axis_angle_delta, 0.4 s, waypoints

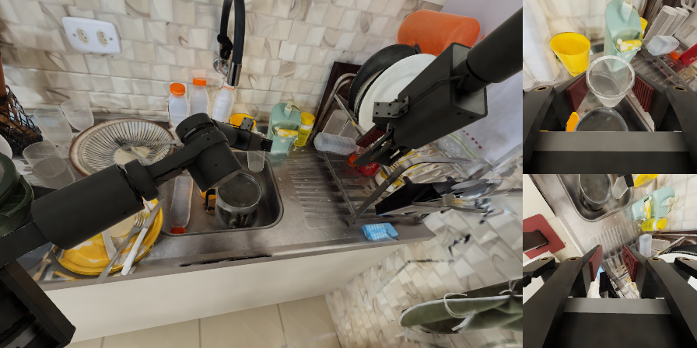R 443 -152 452, 39 -15 -91, 83 -36 42, 35. L 676 -13 264, 60 -52 -61, -53 -83 18, 58. Camera 161 179 721, 62 -29 -73, -20 -96 21

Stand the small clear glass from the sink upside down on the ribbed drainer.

right position: 3.2 8.0 -3.0; rotation: 0.78 -0.58 0.24 12.6; gripper: 6.4
left position: -3.2 3.3 3.0; rotation: -0.71 0.70 0.09 31.4; gripper: 4.7
